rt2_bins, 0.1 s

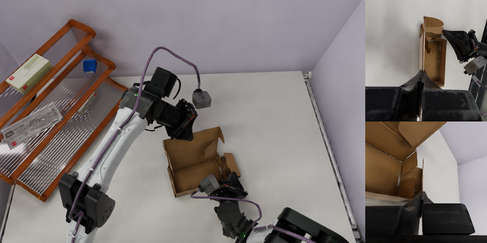R 304 -171 53, 98 -2 -22, 16 -62 77, 1. L 393 -33 179, -5 -74 -67, -92 -24 33, 2. Camera 58 13 918, 46 -3 -89, -4 -100 1

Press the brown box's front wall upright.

0 128 128 128 128 128 128 255 128 128 128 128 128 128 255
